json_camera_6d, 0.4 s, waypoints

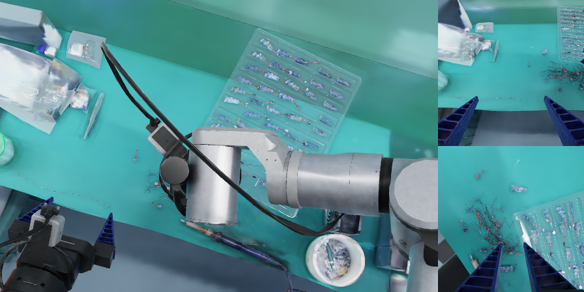R -35 51 976, -16 2 99, 69 -71 13, 35. L -236 108 924, 19 -66 73, 97 25 -3, 103. Camera 1016, 0 -20 -98
{"right": {"position": [-0.035, 0.051, 0.976], "rotation": [-0.700, -0.706, -0.105, 0.695, -0.708, 0.127], "gripper": 0.035}, "left": {"position": [-0.236, 0.108, 0.924], "rotation": [0.168, -0.711, -0.683, 0.967, 0.255, -0.028], "gripper": 0.103}}

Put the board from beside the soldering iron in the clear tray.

{"right": {"position": [0.009, 0.112, 0.973], "rotation": [-0.779, -0.627, -0.012, 0.618, -0.771, 0.154], "gripper": 0.035}, "left": {"position": [-0.236, 0.108, 0.924], "rotation": [0.168, -0.711, -0.683, 0.967, 0.255, -0.028], "gripper": 0.103}}
